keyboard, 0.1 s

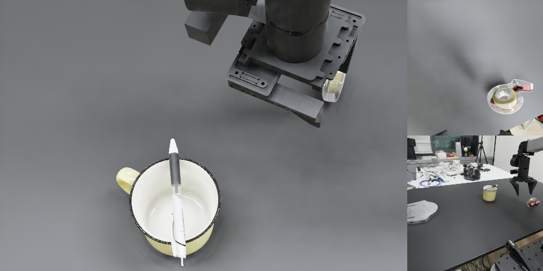R 144 458 287, 16 98 11, 47 -17 86, 73. Camera 557, 0 89 45, 100 0 0

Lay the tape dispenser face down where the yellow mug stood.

> d1 f2 w6 i1 q2 l1
